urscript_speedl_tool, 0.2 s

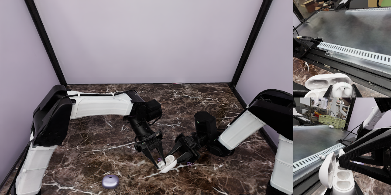R 76 533 296, -84 5 -55, -54 -24 81, 24. L 39 510 273, 48 42 -77, -88 21 -43, 26. Camera 651, -1 64 77, 100 1 0

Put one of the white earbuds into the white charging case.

speedl(in_tool([0.000, 0.000, 0.000, 0.00, 0.00, 0.00]), a=5) # right
rq_move(255) # right
speedl(in_tool([-0.002, 0.003, -0.002, -0.03, -0.02, 0.00]), a=5) # left
rq_move(194) # left
